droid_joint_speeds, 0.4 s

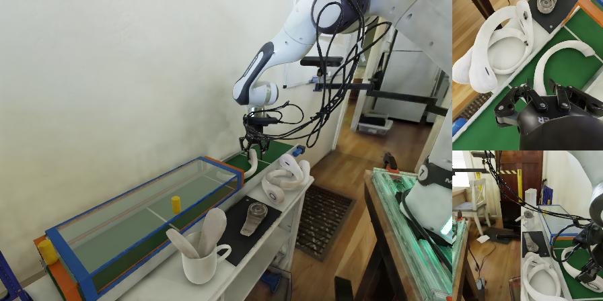R joints -24 52 -11 -91 24 123 16, 518 -296 74, -14 32 -94, 90 44 1, 54. Camera 318 571 514, 33 -85 -42, -93 -36 0

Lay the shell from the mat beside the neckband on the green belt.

[0.10, -0.35, -0.06, -0.25, -0.05, -0.05, 0.11, 0.39]
